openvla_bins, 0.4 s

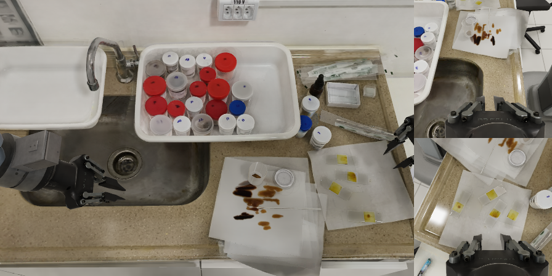R 388 45 788, -17 47 87, -41 -83 37, 32. L -165 108 722, 53 33 78, 4 91 -41, 17. Camera 836, 0 -43 -90

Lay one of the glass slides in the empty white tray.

113 124 142 126 148 136 78 170 128 136 126 126 139 40
